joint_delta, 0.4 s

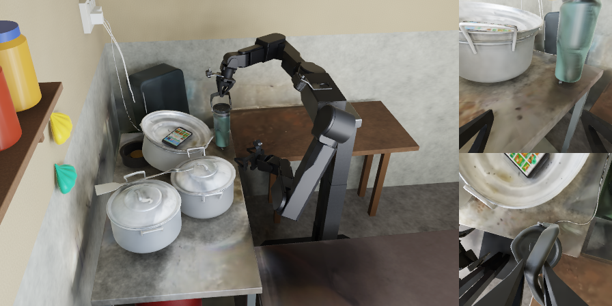R joints -103 77 97 -118 -99 -26 73, 385 -338 301, 29 16 -94, 26 -96 -8, 20. L joints 26 -12 -95 103 27 52 -3, 301 -135 78, 73 -67 -10, -67 -74 0, 99. Camera 525 1575 1268, -8 -82 -56, -100 9 0

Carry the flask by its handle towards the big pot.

R470438533443474457463480 L492565520383536433592501
